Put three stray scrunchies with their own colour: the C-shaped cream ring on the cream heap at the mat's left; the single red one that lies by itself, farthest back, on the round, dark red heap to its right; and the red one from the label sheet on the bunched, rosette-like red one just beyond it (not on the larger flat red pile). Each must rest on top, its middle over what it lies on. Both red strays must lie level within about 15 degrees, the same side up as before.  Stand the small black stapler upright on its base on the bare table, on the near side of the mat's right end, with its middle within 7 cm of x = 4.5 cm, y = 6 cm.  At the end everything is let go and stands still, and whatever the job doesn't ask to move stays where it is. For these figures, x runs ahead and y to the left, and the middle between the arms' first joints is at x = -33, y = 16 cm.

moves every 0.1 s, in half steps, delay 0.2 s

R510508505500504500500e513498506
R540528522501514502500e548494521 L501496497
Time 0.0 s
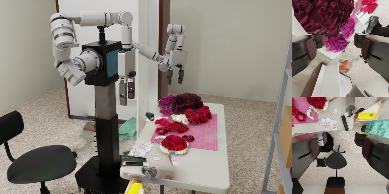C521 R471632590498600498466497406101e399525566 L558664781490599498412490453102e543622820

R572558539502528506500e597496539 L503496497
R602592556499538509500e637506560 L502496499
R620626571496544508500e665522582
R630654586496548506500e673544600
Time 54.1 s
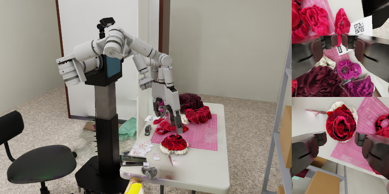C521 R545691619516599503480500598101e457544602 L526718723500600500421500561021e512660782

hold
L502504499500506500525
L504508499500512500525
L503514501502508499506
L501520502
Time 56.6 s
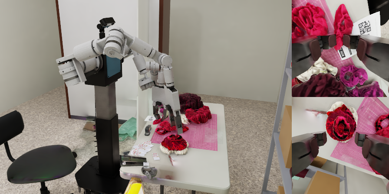C521 R545691619516599503480500598101e457544602 L526725722500600500424501565021e512662786

L500482500
L500474500
L499484498
L499496498
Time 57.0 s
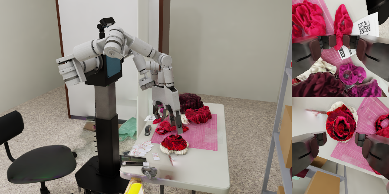C521 R545691619516599503480500598101e457544602 L526723724500600501424499565021e512662786

hold
hold
hold
hold
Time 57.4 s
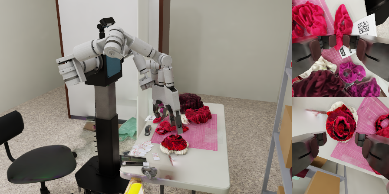C521 R545691619516599503480500598101e457544602 L526723724500600501424500565021e513662786

hold
hold
hold
hold
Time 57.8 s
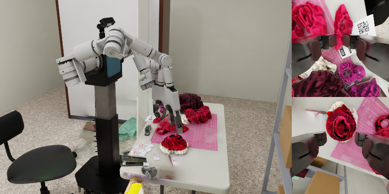C521 R545691619516599503480500598101e457544602 L526723724500600501424499565021e513662786

hold
hold
hold
hold
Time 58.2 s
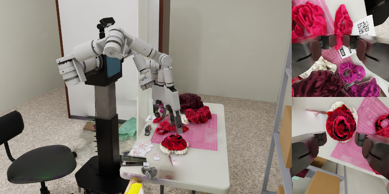C521 R545691619516599503480500598101e457544602 L526723724500600501424499565021e513661785

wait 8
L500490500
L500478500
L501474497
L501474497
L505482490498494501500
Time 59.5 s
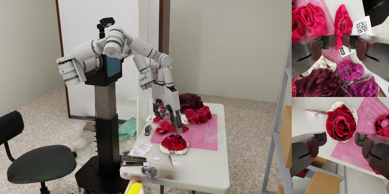C521 R545691619516599503480500598101e457544602 L526719724500600501424499565021e513660784

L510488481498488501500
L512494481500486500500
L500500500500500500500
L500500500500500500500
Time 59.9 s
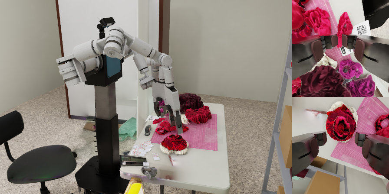C521 R545691619516599503480500598101e457544602 L528716721500600500420500560021e514658781

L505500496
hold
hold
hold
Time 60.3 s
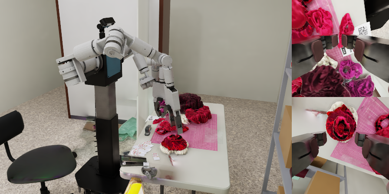C521 R545691619516599503480500598101e457544602 L528716720500600500420500560021e514658780

L498504507499506498540
L497510516496512495540
L497512520496514495496
L498514522496514495485
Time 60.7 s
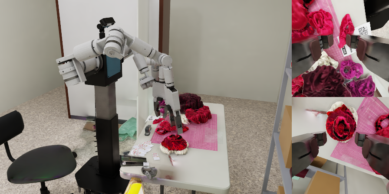C521 R545691619516599503480500598101e457544602 L528717722502600498423503564049e513660783

L498516511497508497508
L500520504
L501518502
L499512503
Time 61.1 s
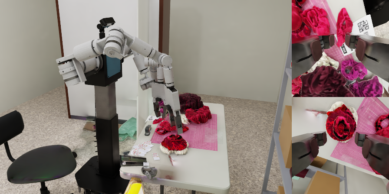C521 R545691619516599503480500598101e457544602 L527719723504600495427506568047e513662788

L501512502
L500514500e486510497
L498514501e483512494
L496512500
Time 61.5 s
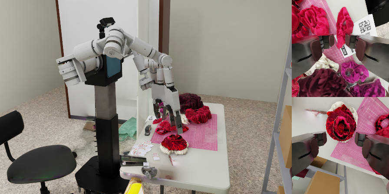C521 R545691619516599503480500598101e457544602 L528723724504600496427506568046e512664790

L500510500
L500506500
L500504500500500500495
L500506500500500500495
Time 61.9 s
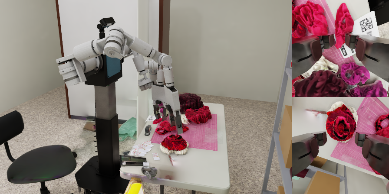C521 R545691619516599503480500598101e457544602 L528724724504600496427506568046e510665790

L500506500e486508492
L500506500e486508490
L497506499501500502495
L500500500500500500495
